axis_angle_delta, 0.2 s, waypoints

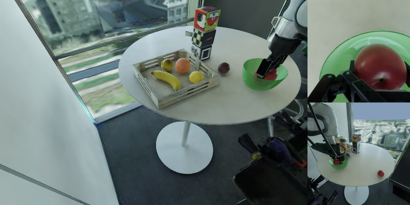R 404 -52 57, 0 0 -100, -13 99 0, 72. Camera 162 535 449, 63 -26 -73, -45 -89 -7

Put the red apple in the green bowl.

position: 0.0 -0.3 0.0; rotation: -0.71 0.32 0.62 0.3; gripper: 3.1
